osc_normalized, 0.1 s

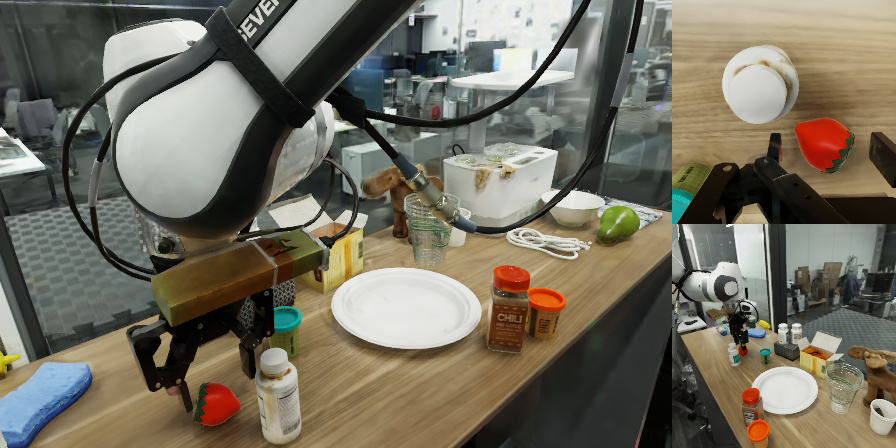R 634 252 52, -2 0 -100, 15 99 0, 64. Camera 289 432 376, 63 -68 -37, -74 -67 -4

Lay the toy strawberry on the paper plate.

[-0.002, 0.000, -0.020, 0.000, 0.000, 0.000, -0.53]
